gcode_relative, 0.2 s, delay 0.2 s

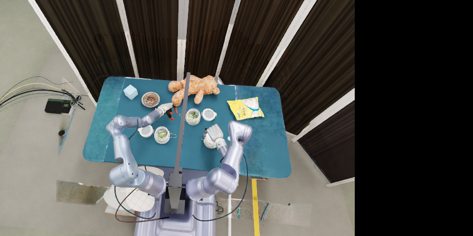R 360 -224 100, 0 0 -100, 74 67 0, 89, tips -47 72 134, -56 148 140, -55 70 80, -68 75 69, -80 72 53. L 497 41 81, -27 -70 -66, 96 -24 -14, 46, tips 10 88 124, 29 130 141, 27 75 86, 41 74 67, 63 71 73. Camera -177 -11 1370, 46 2 -89, 8 -100 1

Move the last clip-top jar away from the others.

T1 G91 G1 X0.0 Y-7.6 Z11.6 A-0.3 B0.1 C0.1 S65.4
T2 G91 G1 X0.0 Y0.0 Z0.0 A0.0 B0.0 C0.0 S44.3
